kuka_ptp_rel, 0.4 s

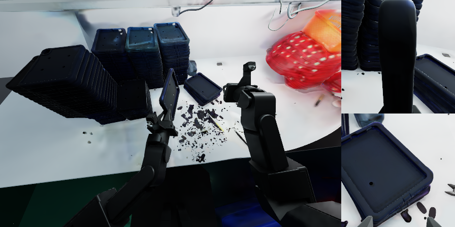R joints -6 17 11 -119 -11 -18 65, 550 -227 215, 84 0 -55, 0 -100 -1, 37. L joints -10 -11 -47 117 13 41 -4, 445 39 187, 98 -17 -5, -15 -94 31, 15. Torso joints 63. Base. Camera 218 26 566, 50 0 -86, 0 -100 0

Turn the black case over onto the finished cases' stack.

R: PTP_REL {A1 0.00, A2 0.10, A3 0.00, A4 -0.12, A5 0.00, A6 0.07, A7 -0.02}
R: GRIP(38.5)
L: PTP_REL {A1 3.53, A2 -4.69, A3 -5.60, A4 -0.69, A5 -37.82, A6 1.27, A7 -26.07}
L: GRIP(0.0)
